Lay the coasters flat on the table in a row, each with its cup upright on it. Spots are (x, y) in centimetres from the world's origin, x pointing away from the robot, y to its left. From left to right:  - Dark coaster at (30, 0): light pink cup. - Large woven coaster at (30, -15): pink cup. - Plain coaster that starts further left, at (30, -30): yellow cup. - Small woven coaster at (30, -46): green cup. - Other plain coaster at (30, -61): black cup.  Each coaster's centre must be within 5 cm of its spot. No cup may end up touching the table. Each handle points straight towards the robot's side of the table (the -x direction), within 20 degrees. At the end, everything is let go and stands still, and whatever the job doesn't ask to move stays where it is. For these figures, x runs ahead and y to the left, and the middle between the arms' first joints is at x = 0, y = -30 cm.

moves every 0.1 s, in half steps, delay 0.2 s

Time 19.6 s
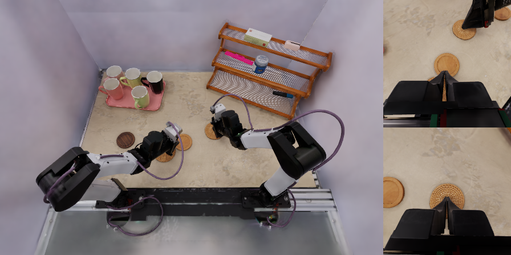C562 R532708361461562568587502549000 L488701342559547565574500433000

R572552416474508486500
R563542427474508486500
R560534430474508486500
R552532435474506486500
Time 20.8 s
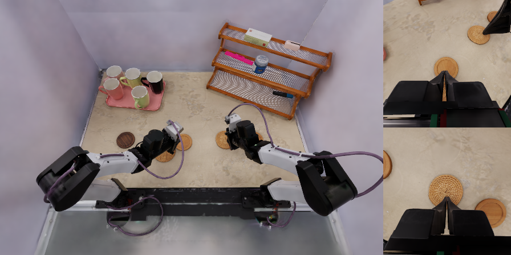C562 R547707346469571564591502542000 L490699343561545565573500432000

R507484496494502497500
R504492499
R501488504
R500486508
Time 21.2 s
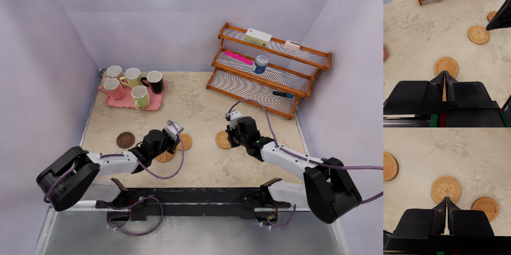C562 R547703345470572562591502542000 L490699343561545565573500432000

R500484508
R498484510
R500486508
R500492506
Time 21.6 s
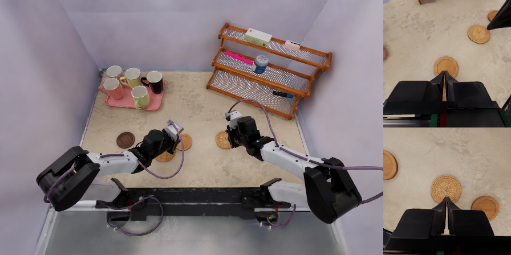C562 R547702345470573562591502542000 L490700343561546565573500432000

hold
hold
hold
hold
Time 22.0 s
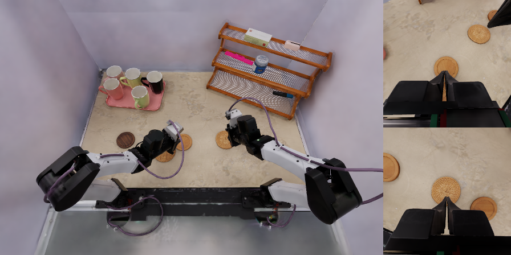C562 R547701346470572562591502542000 L490700343561546565573500432000

hold
L512498510504500496500
L523494519507500493500
L539504530507500493500
L550508538509502492500
L550512536510502490500
L543516531510502490500
